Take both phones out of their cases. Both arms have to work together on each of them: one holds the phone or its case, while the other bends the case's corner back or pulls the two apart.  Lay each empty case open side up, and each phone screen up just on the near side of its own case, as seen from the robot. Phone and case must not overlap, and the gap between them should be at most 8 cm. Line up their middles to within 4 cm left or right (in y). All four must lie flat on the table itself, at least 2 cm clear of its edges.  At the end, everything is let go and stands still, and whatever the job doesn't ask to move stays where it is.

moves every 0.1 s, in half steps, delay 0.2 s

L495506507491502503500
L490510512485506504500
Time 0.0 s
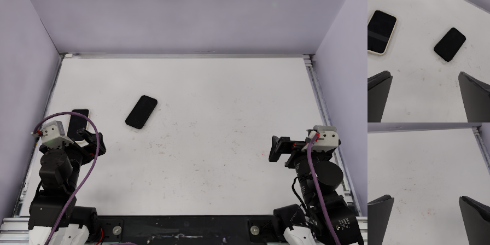C559 R572674337502515599600505497086 L423689345491527596592465519086

L474524532470510507500
L466524545464518510500
L466516559465524512500
L469516564469530513500
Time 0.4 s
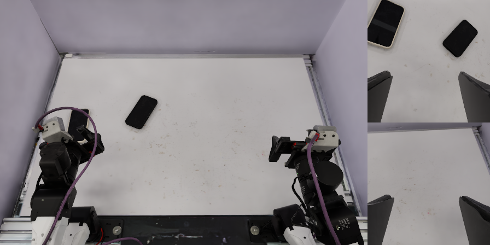C559 R572674337502515599600505497086 L419695348488539591591468525086

L478506559480530511500
L471498562484528511500
L464494567487526514500
L462490569489524514500
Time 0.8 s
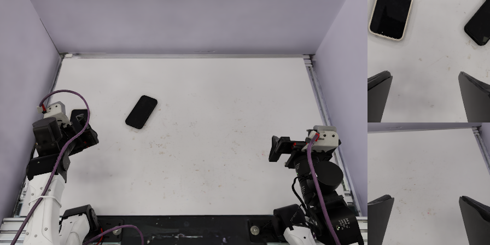C559 R572674337502515599600505497086 L413706355495563578594476526086

L456502568486522514500
L454508567482522513500
L455506563484520513500
L456516559478520512500
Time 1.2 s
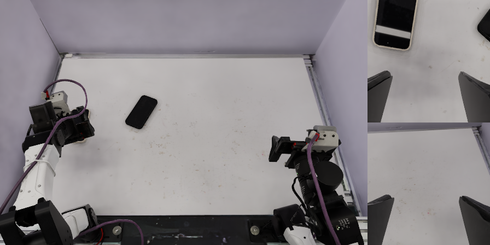C559 R572674337502515599600505497086 L407711364499573568596483520086

L457524554474520512500
L455520549476518512500
L457526541473518514500
L459524528471516513500
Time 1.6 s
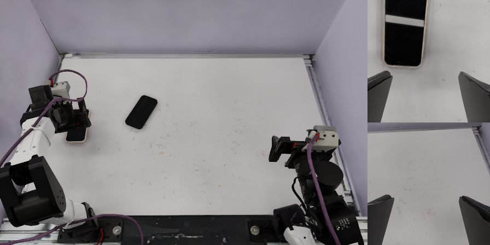C559 R572674337502515599600505497086 L401717374502582557598488514086

L461518524473514514500
L469510515480510511500
L479508505480510511500
L484504499480510509500
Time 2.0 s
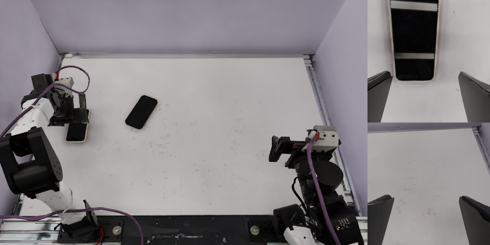C559 R572674337502515599600505497086 L396724380502589545600494508086

L488498502485508508500
L490500498489506506500
L495502495493504505500
L496502497497504504500
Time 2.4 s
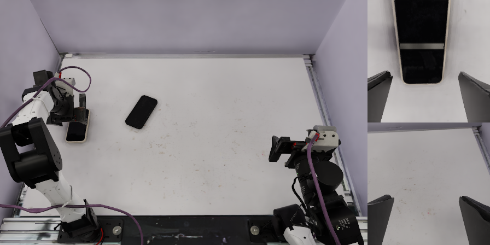C559 R572674337502515599600505497086 L394727380501593537600497506086

L498504502
L498510502
L498510502
L498508500
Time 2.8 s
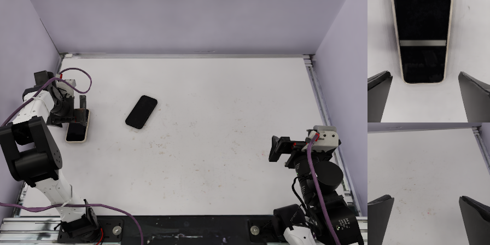C559 R572674337502515599600505497086 L394728380501594535600497505086

L498504500
hold
hold
L496508499499502504500
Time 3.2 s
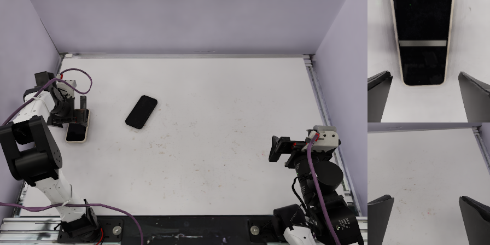C559 R572674337502515599600505497086 L394729380501593536600498505086

L494514501
L494528501
L494536501499500504500
L496538501
L495524503
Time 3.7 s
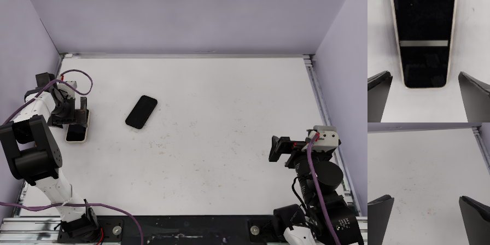C559 R572674337502515599600505497086 L393731380500594535600499504086

L495516507
L497512508
L499516506
L500520502
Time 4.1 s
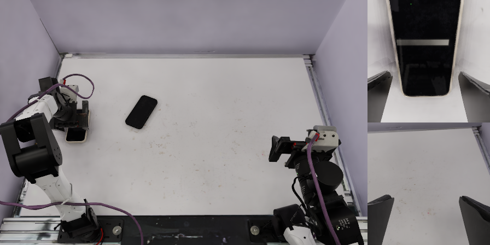C559 R572674337502515599600505497086 L393736380499594535600499505086

L500514502
L500512502
L500510502
L500510502
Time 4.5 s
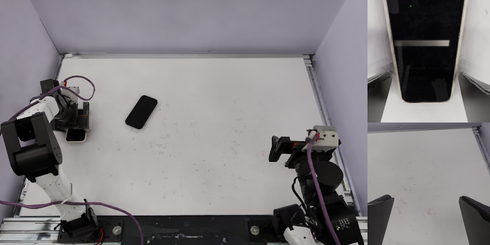C559 R572674337502515599600505497086 L393739380499594535600500505086

L500508500
hold
hold
hold
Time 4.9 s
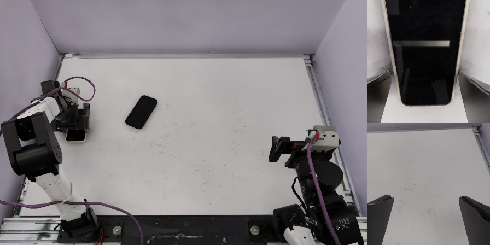C559 R572674337502515599600505497086 L393740380499594535600500505086

L500502500500502502460
L500502500500502502460
L500500500500502502460
L502502500498500500460
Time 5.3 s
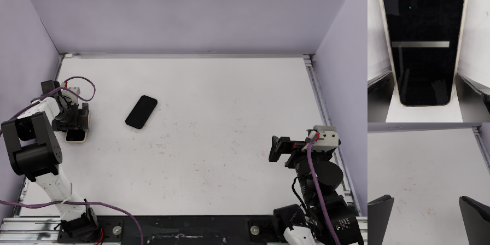C559 R572674337502515599600505497086 L393740380499593535600500504076

L502502500498500500460
L502502500500500500460
L502496500
L502488500
L502478500
L502466500
L504456499
L506446499
L519432497504508501490
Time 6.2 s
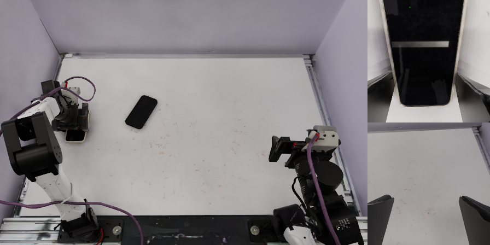C559 R572674337502515599600505497086 L393740380498594535600500504075

L529420497510514504490
L541414499517528507490
L547408498527540511490
L552418494529548511490
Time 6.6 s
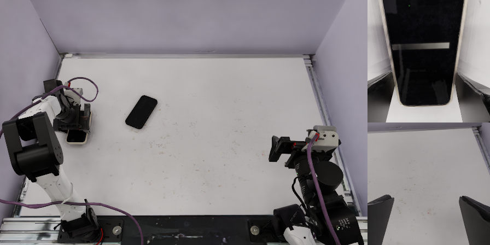C559 R572674337502515599600505497086 L396738378500595532600500500075

L554432493531552509490
L556440503533554508490
L559442508535554508490
R493502503496494501460 L561440512537556506490
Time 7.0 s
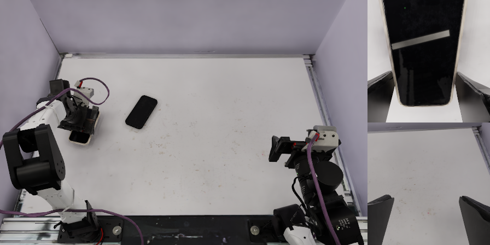C559 R572674337502515599600505497086 L403731374502593537598506479075

R487504506492486501460 L562438517539556507490
R467508513484474501460 L564440517540556505490
R448510518477460502460 L564442517540556505490
R421506521475448502460 L566444515540558505490
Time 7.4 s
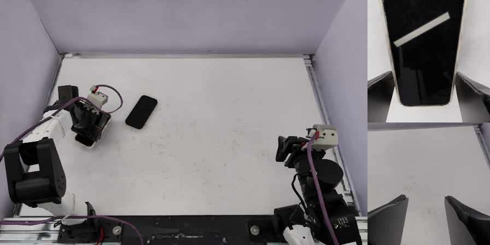C559 R572675338502518598600506497045 L412729371509590544588513455075

R409500523477444504473 L568446516540558505490
R405498523479444505500 L570446516540558505490
R403498520481444505500 L572446518540558505490
R405496521483446505500 L572446518540558505490
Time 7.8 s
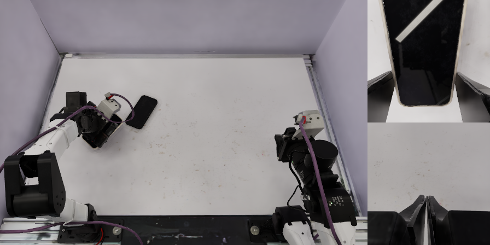C559 R563680342483535592598509515000 L420728369518586548573521435075

R407494521483448505500 L572446516540558503490
R407490521485448506500 L575446515538558502490
R407486523487448508500 L575446515538558502490
R407486523487448508500 L577446515538558500490
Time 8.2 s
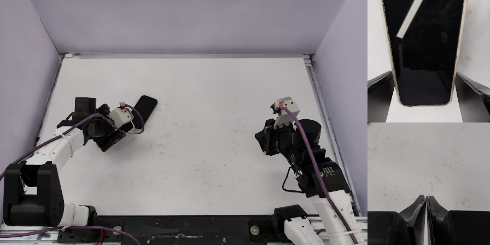C559 R550686347461549578592515536000 L429727368527582550552531421075

R407486523487448508500 L579448513538558500490
R405482521488446510500 L579448511538558500490
R406486519486446510500 L581448512538560500490
R406492515484446511500 L581446512539560498490
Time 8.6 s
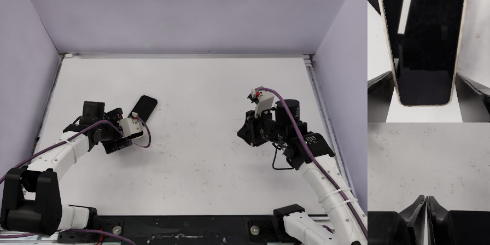C559 R538691351445560558581524553000 L438726367537579548529540413075

R407496511482446511500 L581446512537560498490
R408500505480446511500 L583448510537560498490
R409502501480446511500 L586448508537560498490
R409502497478446510500 L588452507535560498490
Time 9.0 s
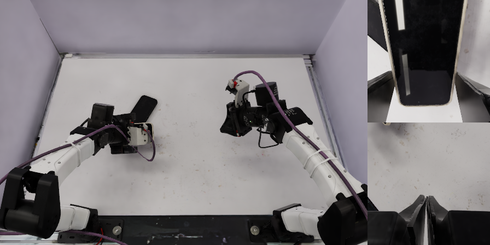C559 R525694356432564536567534566000 L448726366546577544503549413075

R412504493476446510500 L586456504533560497490
R415506488476446512500 L584460504531558497490
R424506481476450512500 L580462507529554495490
R442500474480458511500 L569458510528544492490
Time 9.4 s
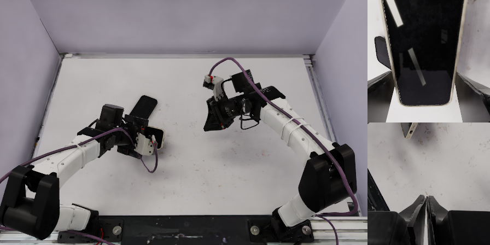C559 R511699360425566511550545574000 L458725364554575538477557421075

R452494470480462511500 L562452515528542492490
R460488471482464511500 L556450518526540490490
R462488473482466511500 L552450519524538490490
R470490471484472510500 L547448520522532490490
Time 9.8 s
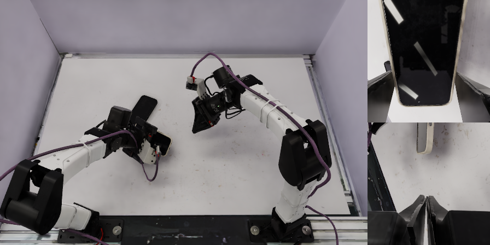C559 R503703360424565490536553577000 L464726363558575531460560431075

R477488468485476508500 L543444519520528487490
R479482468487478508500 L540446517518526487490
R476480474488480510500 L536450514516524487490
R478484474488482510500 L534452514514522488490
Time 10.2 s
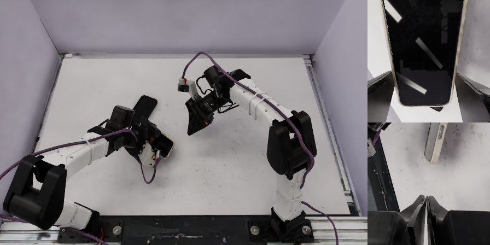C559 R499706359426563478527558577000 L467726363561575528451562439075

R480486472488486508500 L530452513512518488490
R482484475490490509500 L528452513511514486490
R483478479494492509500 L527452511509512485490
R487476482494492509500 L525452510507510485490
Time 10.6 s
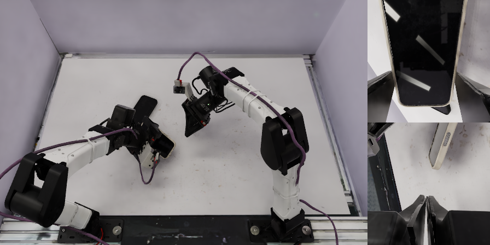C559 R497707357427562472522561576000 L468726364562574526446564445075

R489476484494494509500 L525452510507508485490
R490476484494494509500 L523456510506506487490
R490476486495494507500 L515470505504504490490
R490476486495494507500 L508482501503502494490
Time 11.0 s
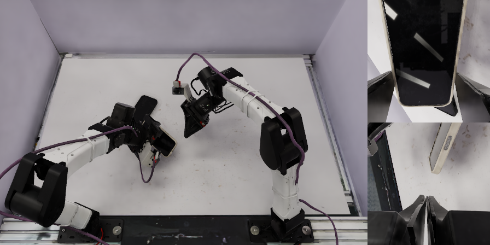C559 R496707357427562471521562576000 L470723365564572525446566448075

R490480488497496508500 L502488500
R494488489497496506500 L500490500
R497494491 L500490502
R501496496 L498492502
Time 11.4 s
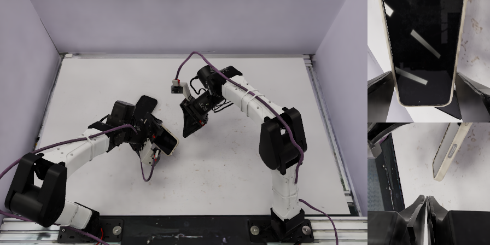C559 R495705356426559468518563575000 L472721365567570524447568449075

hold
hold
hold
hold
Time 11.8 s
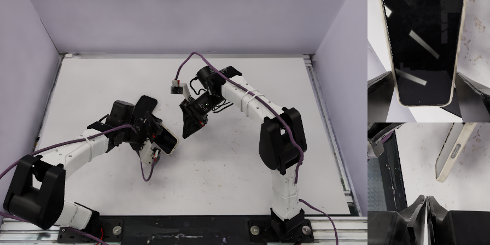C559 R495704355426558467517564575000 L472720365568569525448569450075

R496504501496506497500
R492510501491510494500
R484518499484518489500
R480524499478524486500
R480530499474526485500
R488530500480522486500
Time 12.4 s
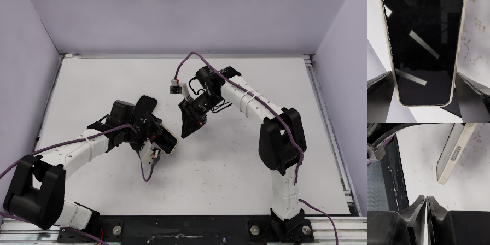C559 R493704355425558467520566572000 L472720365568569525448569450075

R489530502482520487500
R491532503482520487500
R489534502482520485500
R492536501482518485500
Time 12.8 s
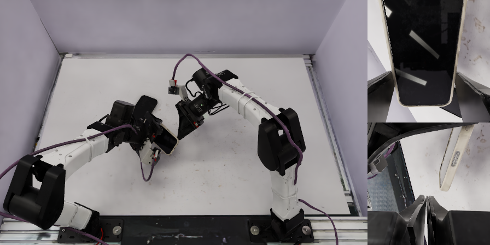C559 R491705354424557468527572564000 L472720365568569525448569450075

R491534503484516485500
R495536503486516486500
R499536504490514486500
R503534505492510487500
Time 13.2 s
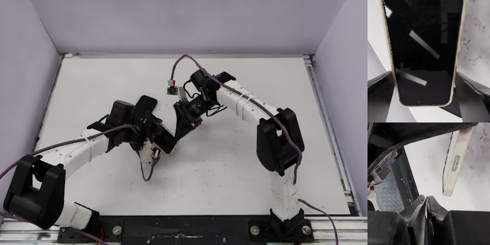C559 R489706354424557469532575558000 L472720365568569525448569450075

R503530505496508489500
R505528505498508489500
R505528505498506489500
R505526505499506492500
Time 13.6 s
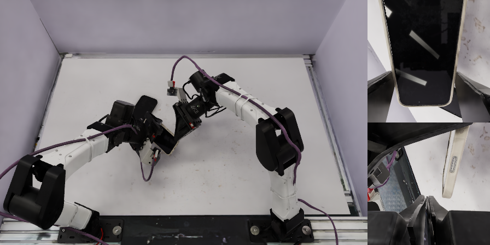C559 R488707354424557469535576554000 L472720365568569525448569450075

R503518505499504494500
R502510502
hold
hold
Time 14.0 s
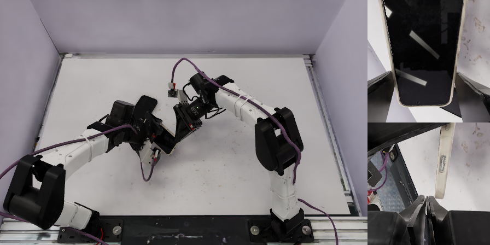C559 R489710354425560470539575553000 L472720365567569525448569450075

hold
hold
R500498498500498500540
R500500498500498500540
R500500500500498500540
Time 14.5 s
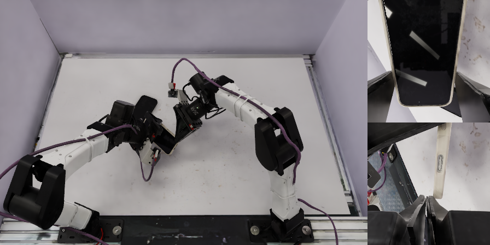C559 R489711354426560471540575553003 L472720365567570525447569450075

R500500500500498500516 L506498501
R500500500500500500512 L506498501
R500498500500500500506 L506496501
L504498503
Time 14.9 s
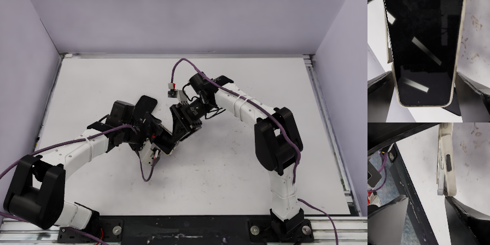C559 R489711354426560470540575552050 L471721365566571525447568449075

L504498503
L504496503
L506496501
L506496501
L504498501
L504498501
hold
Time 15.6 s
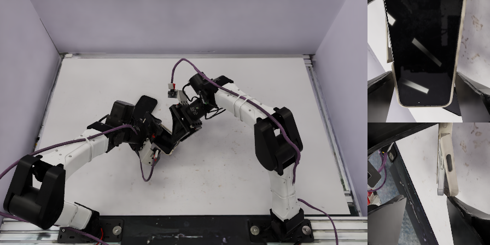C559 R489711354426560470540575552053 L471721365566570525447568449075

hold
hold
hold
hold
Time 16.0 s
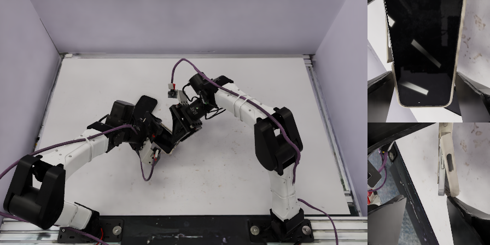C559 R489711354426560470540575552053 L471720366567570526447569450075

R496500501504498503500
R491502503504496503500
R486506502505494505500
R479510503507492505500
R475516502507492507500 L499504496
R473520506507492507500 L499504496
R473518506507492507500 L499504496
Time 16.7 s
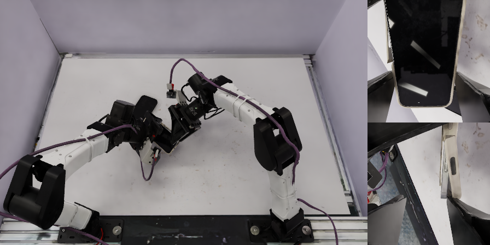C559 R488711354426560469539575553053 L472720366567569526448569451075

R472516508509492510500
R478518510512496504479
R486520512512500500479
R489516514511502498484
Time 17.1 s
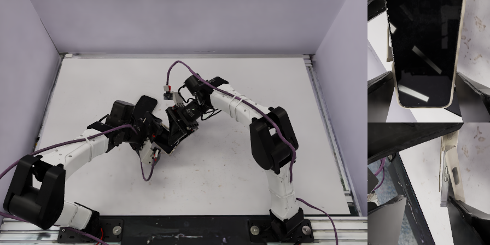C559 R486713353427561468538575554051 L472720365567570525448569450075

R488512510509504497484
R490516512509506495485
R490514511509506495489
R487508506506504499481
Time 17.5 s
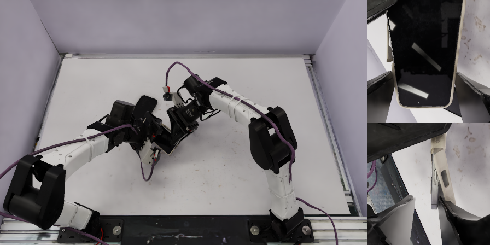C559 R487716355430565471542571557024 L472720365567569525448569450075

R487506504506504501482
R486502502503502505489
R484500499503502505494
R484502499503502505494
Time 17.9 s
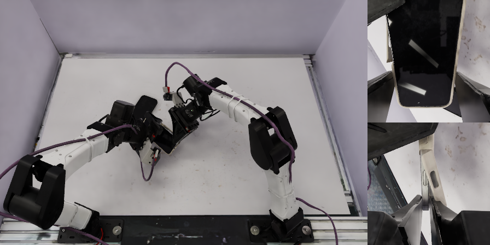C559 R487717356431568474545568558008 L472720365567569525448569450075

R486500502503502505494
R487496504503502505494 L501498504
R491494507503502505494 L503492507
R493492507503502505494 L505492507
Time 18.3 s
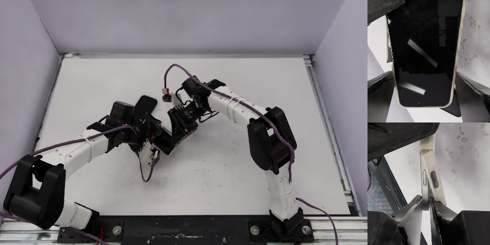C559 R486718355431568474545568557008 L471721365566571525447568449075

R495492505503500505494 L505492505
R495492505 L507492505
R495492505 L507492505
R497492506 L507492505
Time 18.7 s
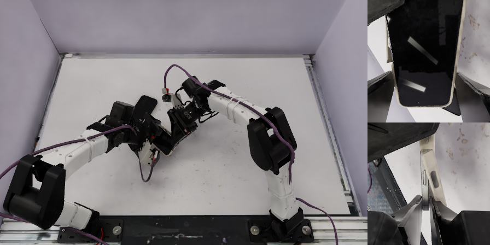C559 R486718355431567474545569557008 L470722365566571525446568449075

R497492506 L507492505
R497492506 L507492505
R497492506 L507492505
R497494506 L505492505
R497494506 L506492503
R497494504 L506492503
R497494504 L506492503
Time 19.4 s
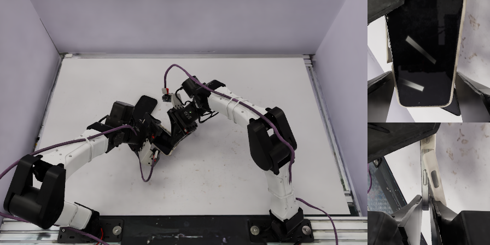C559 R486718355431567474546568557008 L470722365566571525447568449075

R498488500508504491494 L506492503
R497482493514508480494 L506492503
R492474488515510472494 L506492503
R489472484514512466494 L504494501
R489472484505514468494 L504496499
R489470484497514471494 L504496499
R493472481491514480494 L504496499
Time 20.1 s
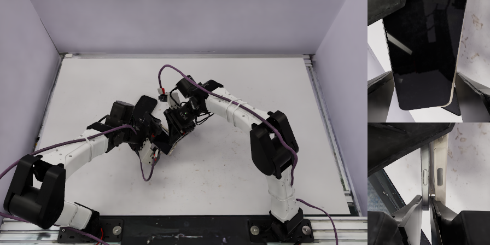C559 R484715354438576482555559559008 L471721365566570526448568448075

R497474479486510486494 L503498496
R505486472485504493494 L500508490
R507486469487498496494 L498510489
R507490471488496498494 L495512491
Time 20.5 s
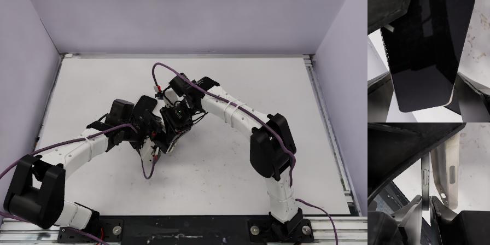C559 R483711353444582487565553554008 L472719367568569527450570449075

R512488465488492502494 L495510493
R515488462487490504494 L495510493
R515488462489488506494 L495512493
R515484462489486506494 L493512495
